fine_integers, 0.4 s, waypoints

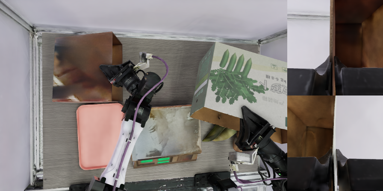R 397 -197 360, 73 59 -33, 35 9 93, 5. L 552 237 199, 74 60 -30, -9 -35 -93, 4. Camera 455 204 852, -1 -17 -99, 0 -99 17
39749,-19717,35971,11294,19726,14993,546,55200,23717,19871,-18429,6424,-7476,417

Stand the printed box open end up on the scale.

36442,-12099,40974,18886,19625,15851,0,56610,30481,25452,-23959,4157,-10110,0
